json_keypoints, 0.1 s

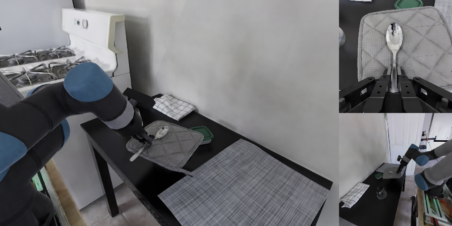R 353 -43 142, 49 10 -87, 20 -98 0, 8. Camera 114 -427 527, 56 64 -53, 76 -65 1
{"arm": {"points": [294.1, -55.4, 246.4, 349.8, -29.5, 142.3, 355.2, -56.8, 142.2]}}

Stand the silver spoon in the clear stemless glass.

{"arm": {"points": [294.3, -55.7, 257.7, 350.6, -33.4, 153.6, 354.6, -53.3, 153.5]}}
